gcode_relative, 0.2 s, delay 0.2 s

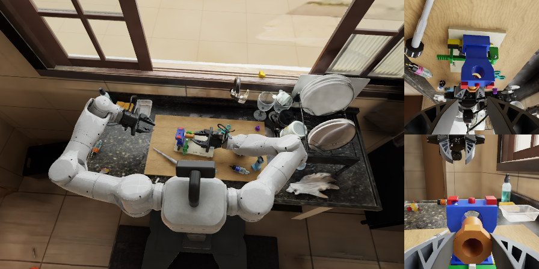R 386 37 111, 13 99 0, 99 -13 -1, 32. L 384 247 201, 1 -79 -61, 100 1 1, 37. Camera -178 -25 1209, 47 2 -88, 6 -100 1

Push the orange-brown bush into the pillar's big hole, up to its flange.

T1 G91 G1 X1.1 Y2.9 Z1.0 A0.0 B0.0 C0.0 S0.0
T2 G91 G1 X0.0 Y0.0 Z0.0 A0.0 B0.0 C0.0 S37.6
